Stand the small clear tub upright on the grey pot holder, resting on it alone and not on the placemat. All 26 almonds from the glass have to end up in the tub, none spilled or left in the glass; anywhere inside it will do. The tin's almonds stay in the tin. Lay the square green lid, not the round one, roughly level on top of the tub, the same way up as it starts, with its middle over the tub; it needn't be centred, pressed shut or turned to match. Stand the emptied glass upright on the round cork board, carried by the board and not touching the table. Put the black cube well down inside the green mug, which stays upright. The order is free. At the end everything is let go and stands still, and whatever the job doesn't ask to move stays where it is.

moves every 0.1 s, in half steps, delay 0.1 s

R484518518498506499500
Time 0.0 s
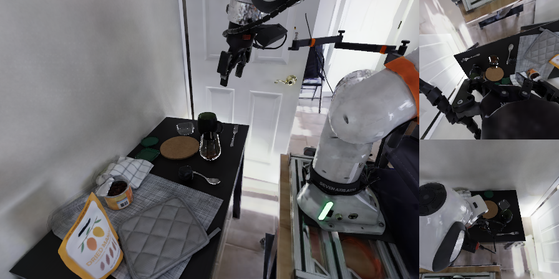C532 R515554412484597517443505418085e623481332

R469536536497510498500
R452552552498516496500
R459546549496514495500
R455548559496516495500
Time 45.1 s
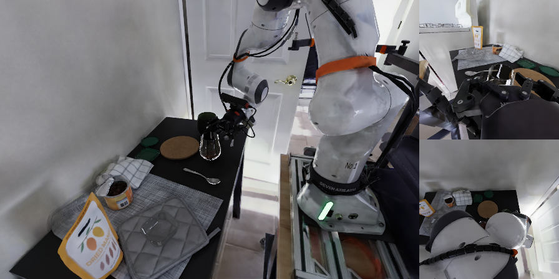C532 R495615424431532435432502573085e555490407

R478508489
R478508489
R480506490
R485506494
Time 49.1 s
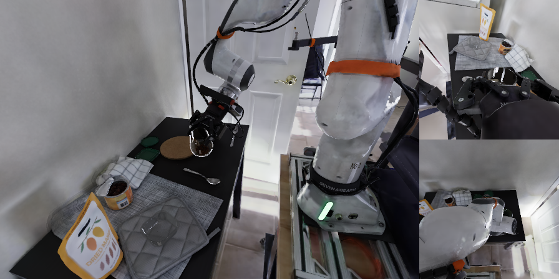C532 R482605405445561443421484560077e561472380

R488464405550482479490
R487468406551484480490
R483470408551484480490
R481474410550484482490
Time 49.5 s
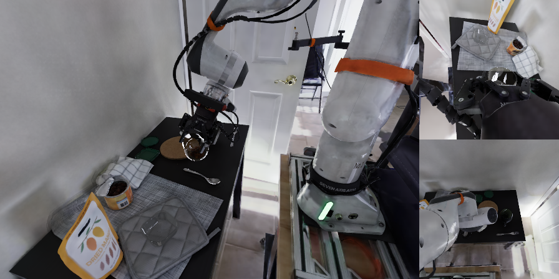C532 R478604391457578455414480547077e566468366

R480476411550484482490
R480478416551484485490
R477480419551484485490
R474484420552484486490
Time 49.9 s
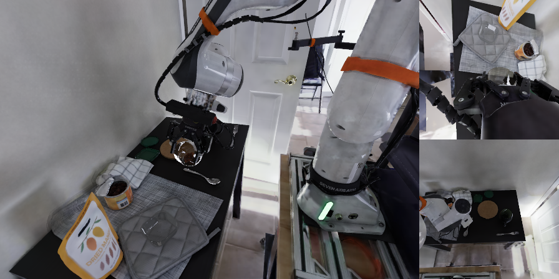C532 R474605378470591472408479532077e569466356

R473486421551486488490
R470490422551486488490
R473494426551486488490
R469500433551486488490
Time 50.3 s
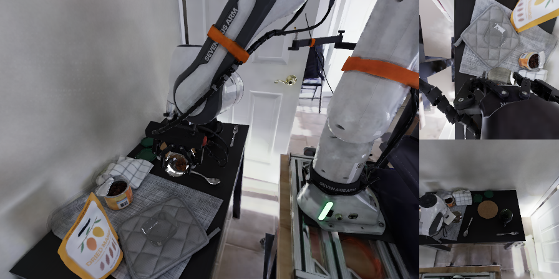C532 R470605364480598494403482516077e569466351

R463504436550488489490
R457512437548488488490
R454518437548488485490
R456510458534494490490
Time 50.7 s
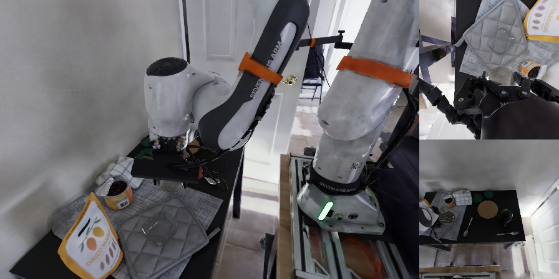C532 R469608353487597518401486501077e564468351

R453516463530496492490
R456520473527496493490
R462524475530494492490
R469518478521496495490
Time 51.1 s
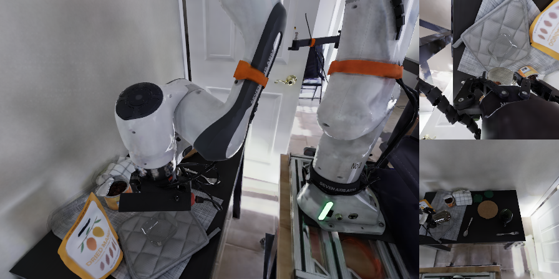C532 R465612347491594533400492494077e552471361

R472520487521498495490
R476518500521498498490
R475514507523498499490
R476512505522498501490
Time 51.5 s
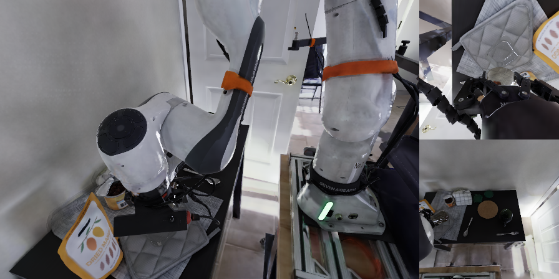C532 R464616343494592539400498490077e543476366

R476510505522498501490
R478506506520498503490
R478506506520498503490
R478504506520498503490
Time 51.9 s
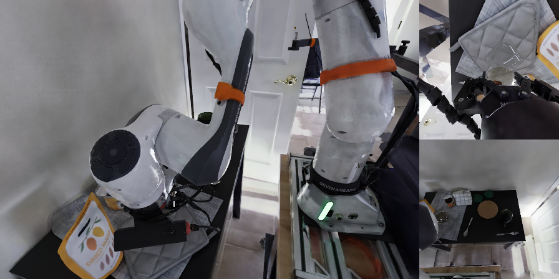C532 R464620342496590544401501488077e537480367

R479498509516498505490
R477492511514500505490
R479486515512502507490
R481482516512502507490
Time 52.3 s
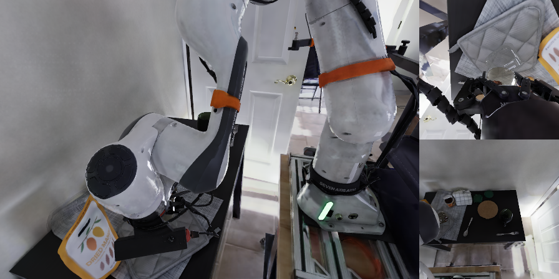C532 R463622341496589546401503487077e533482367

R481482516512500507490
R482482514512500507490
R485484511510500507490
R490488507506500505490
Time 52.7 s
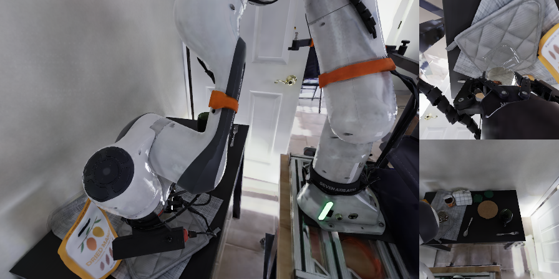C532 R462621342495587549401502487077e533482366

R495490506
R498492506
R501494506
R502496504
